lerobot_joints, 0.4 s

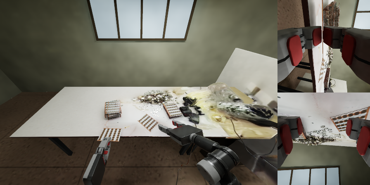R joints -107 104 -141 130 -39 -77 12, 508 -221 67, 73 23 -64, -28 96 2, 105. L joints -42 -92 150 -112 -63 -51 6, 407 210 50, 97 -3 -24, 24 -3 97, 10. Torso joints 59. Base. Camera 77 -1 713, 79 0 -61, 0 -100 0
{"right_j1.pos": -107.2, "right_j2.pos": 103.9, "right_j3.pos": -140.6, "right_j4.pos": 129.5, "right_j5.pos": -38.5, "right_j6.pos": -76.7, "right_j7.pos": 12.0, "right_grip.pos": 99, "left_j1.pos": -41.8, "left_j2.pos": -92.2, "left_j3.pos": 150.4, "left_j4.pos": -112.1, "left_j5.pos": -63.3, "left_j6.pos": -50.7, "left_j7.pos": 5.8, "left_grip.pos": 10, "t1.pos": 59.0, "forward.pos": 0.0, "left.pos": 0.0, "turn_left.pos": 0.0}

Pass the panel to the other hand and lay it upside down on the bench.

{"right_j1.pos": -107.2, "right_j2.pos": 103.9, "right_j3.pos": -140.6, "right_j4.pos": 129.5, "right_j5.pos": -38.5, "right_j6.pos": -76.7, "right_j7.pos": 12.0, "right_grip.pos": 100, "left_j1.pos": -42.4, "left_j2.pos": -92.4, "left_j3.pos": 150.5, "left_j4.pos": -111.3, "left_j5.pos": -64.0, "left_j6.pos": -50.7, "left_j7.pos": 5.7, "left_grip.pos": 10, "t1.pos": 59.0, "forward.pos": -0.1, "left.pos": -0.1, "turn_left.pos": 0.0}
